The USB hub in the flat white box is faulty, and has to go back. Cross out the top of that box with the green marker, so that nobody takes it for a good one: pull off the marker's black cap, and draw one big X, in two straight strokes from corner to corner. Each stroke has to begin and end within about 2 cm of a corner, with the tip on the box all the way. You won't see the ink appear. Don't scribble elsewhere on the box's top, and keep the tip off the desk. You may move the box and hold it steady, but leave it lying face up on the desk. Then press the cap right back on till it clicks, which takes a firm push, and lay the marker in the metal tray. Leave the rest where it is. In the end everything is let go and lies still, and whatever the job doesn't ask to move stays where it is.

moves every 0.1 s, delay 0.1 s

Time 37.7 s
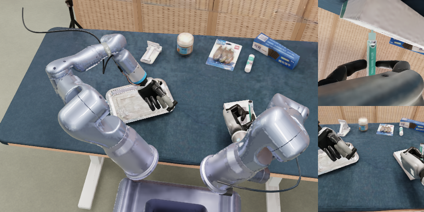C551 R584762451583509555446534577014e591699403 L509747448571507430521593531014e427686428

R502505497
R502505498
R502505498
R502505497
R502505497
R502505498
R502505498
R502505497
R502505497
R502505498
R502505498
R506505493
R509505488
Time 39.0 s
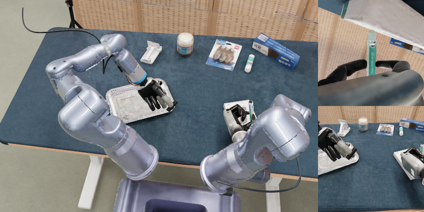C551 R584762451583509555446534577014e593699402 L509747448571507430521593531014e427686428

R512505484
R512505484
R513505485
R513505485
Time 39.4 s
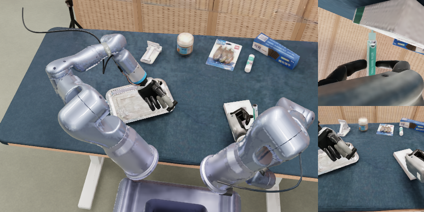C551 R588762446583509555446533577014e595700400 L509747448571507430521593531014e427686428

R511505487
R509505489
R506504492e508500493
R504503495e507499495
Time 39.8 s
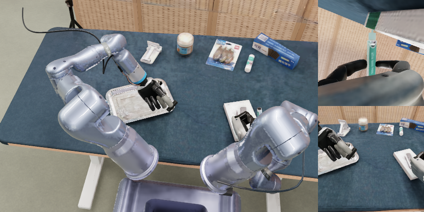C551 R591762442583509555446534577014e597699399 L509747448571507430521593531014e427686428

R499493501
R496483505
R496480520500499504490
R499481533501499507490
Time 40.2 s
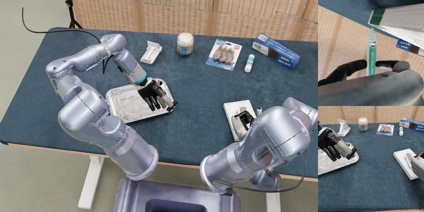C551 R589760443583513554445536576014e599696400 L509747448571507430521593531014e427686428

R501488540500499508490
R502494541500499509490
R503496540500499508490
R503495540501499507490
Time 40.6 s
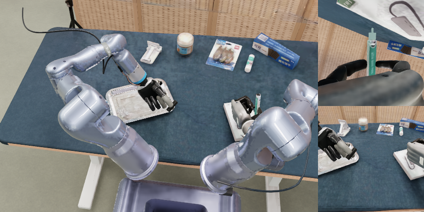C551 R589758458579527554439529574014e600685406 L509747448571507430521593531014e427686428

R503495538501499507490
R502495534501498507490
R501495527501498505490
R501495523501499503490
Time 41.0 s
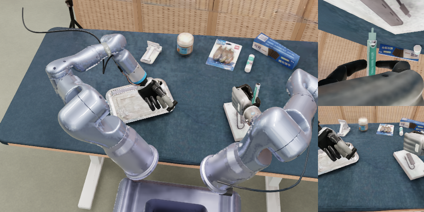C551 R589759469576536555436523573014e601680409 L509747448571507430521593531014e427686428

R501495520501499503490
R501494518502499502490
R501494515502499502490
R499495513
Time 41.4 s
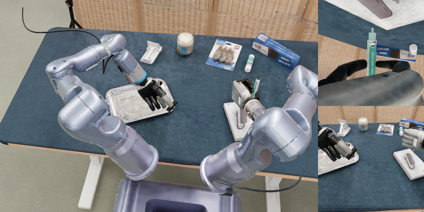C551 R590759475573541555434520573014e600677410 L509747448571507430521593531014e427686428

R500495512502499501490
R500495511501499502490
R499495511
R500494512502500501490
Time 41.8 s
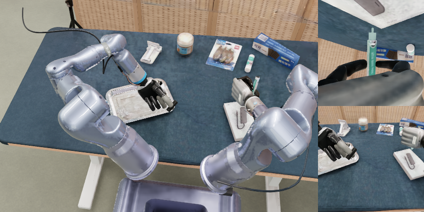C551 R590759478572543555433519572014e600677410 L509747448571507430521593531014e427686428

R500494508
R499495505
R499496503
R499496503
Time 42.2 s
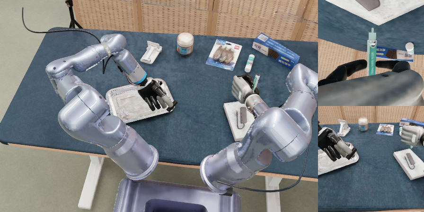C551 R590759480571543555433518572014e600677410 L509747448571507430521593531014e427686428

R499496503
R499496503
R499496503
R499497502
R500498501
hold
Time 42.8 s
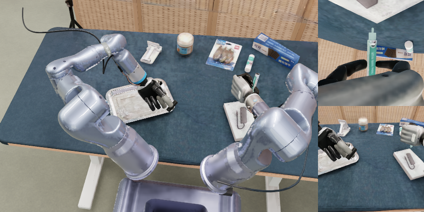C551 R590758480571543556433517572014e600677410 L509747448571507430521593531014e427686428

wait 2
R501505501
R501508502
R500510500
R500509499
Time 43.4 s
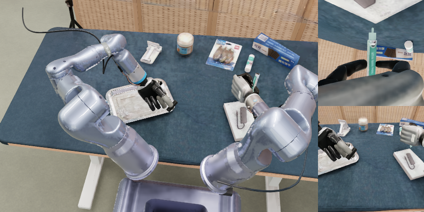C551 R590759482571542556433517573014e600678410 L509747448571507430521593531014e427686428

R500510499
R500509499
R500508498
R500508498
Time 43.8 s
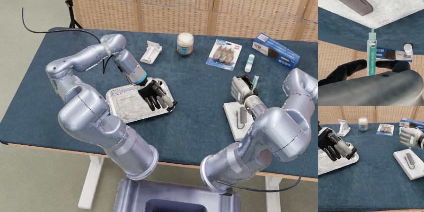C551 R590762482571542556433517573014e599681409 L509747448571507430521593531014e427686428

R500507498
R500506497
R500506496
R500506496
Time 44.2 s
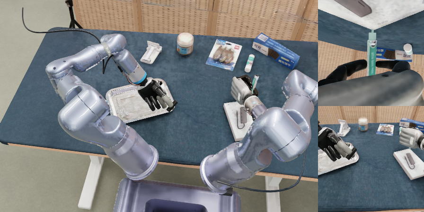C551 R590762482571541557433516573014e599682409 L509747448571507430521593531014e427686428

R500506496
R500506496
R500506496
R500505497
R500505497
R499505497
R499505497
R500505497
R500506497
R499505496
R499504495
R497505491
R496505488
R494505483
R492505479
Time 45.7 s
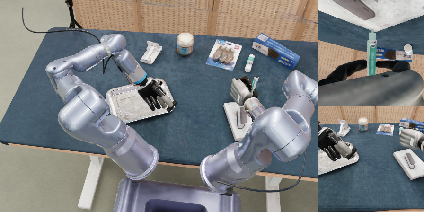C551 R589762479572541557433516573014e599682409 L509747448571507430521593531014e427686428

R491505478
R491505478
R492505477
R492505477
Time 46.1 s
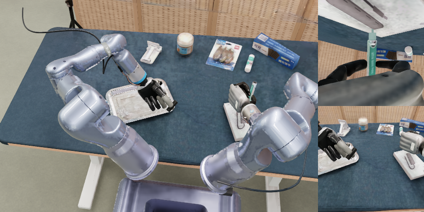C551 R586762471572541557433516573014e600684407 L509747448571507430521593531014e427686428

R491505477
R490505477
R490505477
R491505477
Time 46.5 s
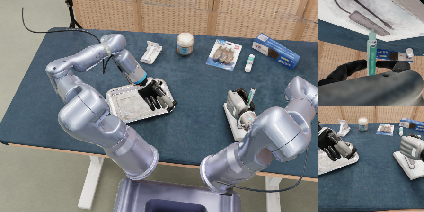C551 R584762465572541556433516573014e601686406 L509747448571507430521593531014e427686428

R491505477
R491505477
R490505478
R490505478
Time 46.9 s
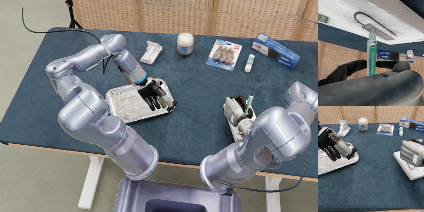C551 R581762457572541556434516573014e601689404 L509747448571507430521593531014e427686428

R490505477
R491505477
R491505477
R491505477
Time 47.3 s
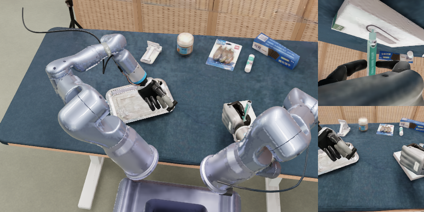C551 R577762448572541557433516573014e600693401 L509747448571507430521593531014e427686428

R490505477
R490505477
R492505482
R494505486
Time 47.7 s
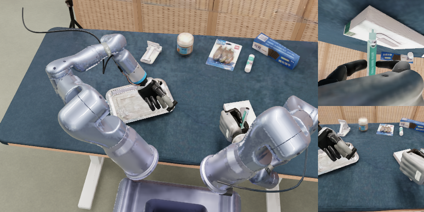C551 R575762442572541556434516573014e600697399 L509747448571507430521593531014e427686428

R497504491
R498504495
R500493501
R501483505
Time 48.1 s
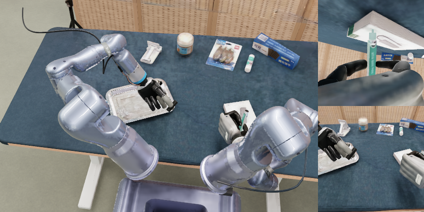C551 R574762440571542556433516573014e600697399 L509747448571507430521593531014e427686428

R498474515497501502490
R495470523496503503490
R486474528494505505490
R481480529491506507490
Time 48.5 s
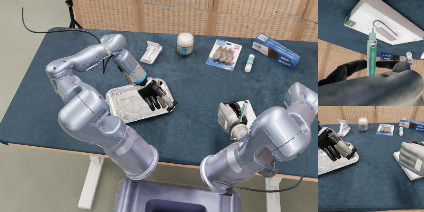C551 R572754445571548551435520573014e601687405 L509747448571507430521593531014e427686428

R481484525492505507490
R481483526493505506490
R479484528491506507490
R479483528493505507490
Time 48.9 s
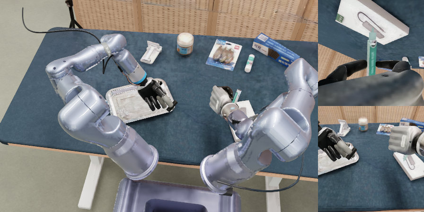C551 R563749455569563535439525576014e597672413 L509747448571507430521593531014e427686428

R479482527493505507490
R478483527491507507490
R480483525493505506490
R477482520492506508490
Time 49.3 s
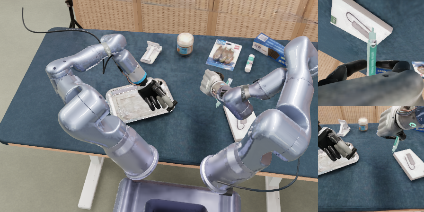C551 R555744464565573521443529577014e592658417 L509747448571507430521593531014e427686428

R473483515488508509490
R466479516488508510490
R468481514489507510490
R479486510494505507490
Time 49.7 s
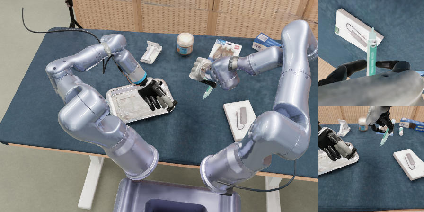C551 R544739468557582499447537576014e586647418 L509747448571507430521593531014e427686429

R484489508495504505490 L502499501
R485492505494504504490 L503499503
R483490506495504505490 L504498503
R486492505496504504490 L504498502
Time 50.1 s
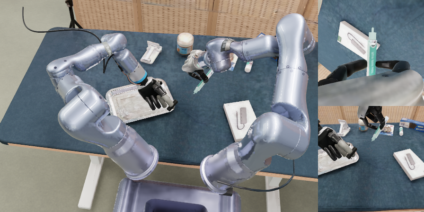C551 R538737469552585490448540576014e582643418 L510747449571507430521593531014e428686429

R492494504498503503490 L503498501
R494497501499501502490 L503498501
R494499498498501501490 L503498501
R493499498 L503498501
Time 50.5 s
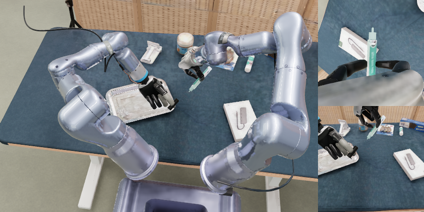C551 R535736470548586484450542576014e580642418 L511747449571507430521593531014e429686430

R492499498499501501490 L503498501
R493500498498501501490 L504498502
R494500499498501501490 L503498501
R496499500 L502499500
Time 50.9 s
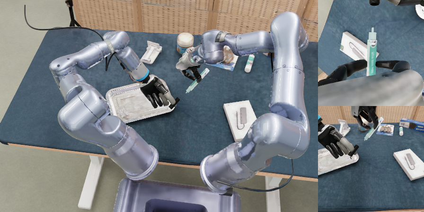C551 R532736468546587481450543575014e578642418 L512746450571507430521593531014e430686430

R498498500
R499498501
R499498501
R499498501
R499498501
hold
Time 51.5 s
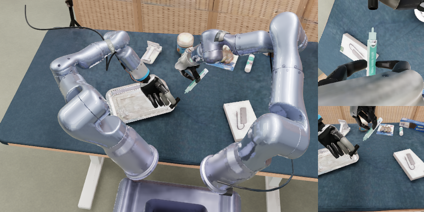C551 R532736468546587481450543575014e578642419 L512746450571507430521593531014e430686431

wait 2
R499499500 L501500500
R498499500 L501499501
R497500499 L503498503
R496502497 L504497505
R496503497 L504498503
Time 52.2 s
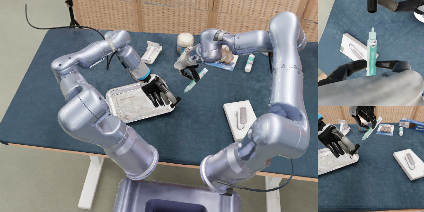C551 R531736468546587481450543575014e577642419 L513746451571507430521593531014e431685431

R497502497 L503499502
R498502497 L503498501
R498501498 L503497500
L502498500
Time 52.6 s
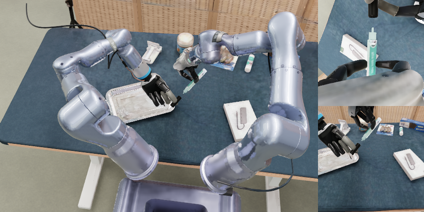C551 R531736468546587481450543575014e577642419 L513746452571507430521593531014e432685432

L502498499
L501498499
hold
hold
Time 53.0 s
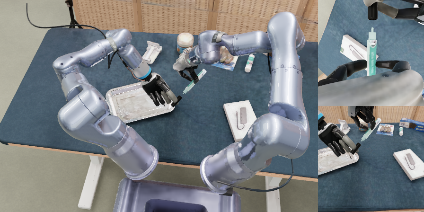C551 R530736468546587481450543575014e576642419 L513746452571507430521593531014e432685432

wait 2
R499501498 L502499501
R497502497 L504498504
R498502497 L504498504
R498502497 L505498504
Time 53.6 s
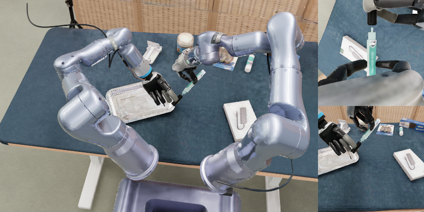C551 R529737467546587481450543575014e576643419 L514745452571507430521593531014e433685432

R498502497 L505498504
R498502497 L504498503
R499501498 L502499502
hold
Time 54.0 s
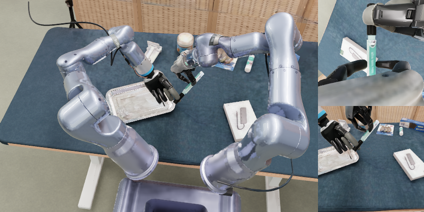C551 R528737466546587481450543575014e575643419 L515744454571507430521593531014e435684433

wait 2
R499501498 L503499502
R498502496 L505498504
R496503496 L505498504
R494503495 L505497505
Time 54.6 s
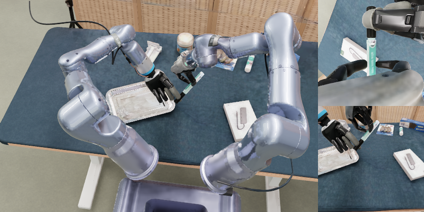C551 R528737466546587481451543576014e575643419 L516744454571507430521593531014e436684434

R492504493 L507496507
R492504493 L507496507
R491503492 L506496506
R490503492498497502490 L506496505
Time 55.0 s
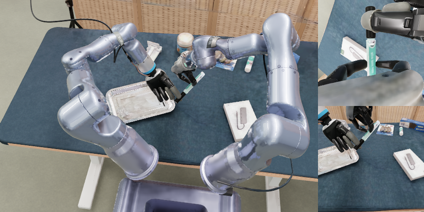C551 R529738466548586482452543577014e574644420 L516744455570507429520593530014e438683435

R491503492498497502490 L506496505
R491503492498498502490 L506496506
R491503492498498502490 L505496506
R490503492498498502490 L505496506
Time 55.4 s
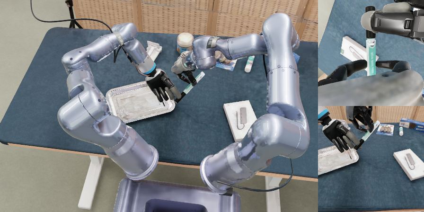C551 R529738466548586483452543577014e574644420 L517744454570507429520593529014e438683435

R490503492498498502490 L505496506502499498490
R490503492498498502490 L505496506502499498490
R491503492498498502490 L505496506
R491503492498498502490 L505496506
R491503492498498503490 L505496506
R491503492498499503490 L505496506
R491503492498499502490 L505496506501498498490
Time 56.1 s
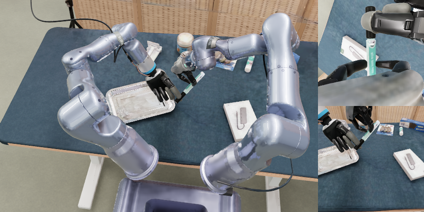C551 R529738466548586483451542577014e574644420 L517744454570507429520593530014e438683435

R491503492498499502490 L505496506501498498490
R490503492497498502490 L505496506
R490504492497498503490 L505497506
R490504492498499503490 L505497506
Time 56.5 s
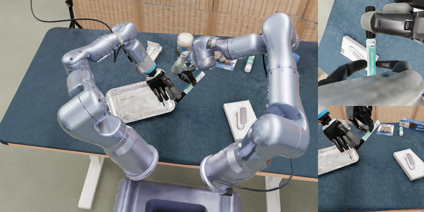C551 R529738466549586483452543576014e574644420 L517744454570507429520593529014e438683435

R490503492498499503490 L505497506
R490503492498498502490 L505496506
R491503492497498502490 L505496506
R490503491496498503490 L506496506502498497490
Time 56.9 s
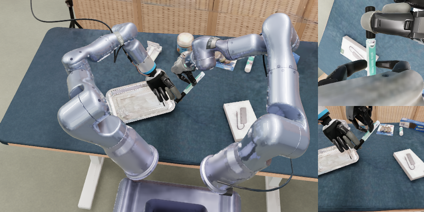C551 R529738466549586483452542577014e574644420 L517744454570507429520593529014e438683435

R489504491496498505490 L506496507503497496490
R489504492496498505490 L506496508503497497490
R489503492497498504490 L506495509502497498490
R489502492497499503490 L506495509502498498490
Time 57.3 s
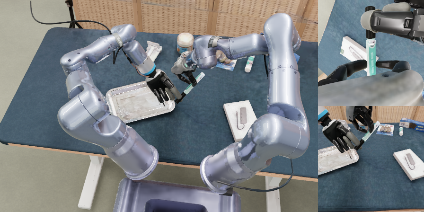C551 R529738466548586482451543575014e575644420 L517744454571507430521593530014e437684434

R489502491498499503490 L506495509502498498490
R489502491498498503490 L506496508502498498490
R489503491497498503490 L505496508502498498490
R490503492497498503490 L505496508502498498490
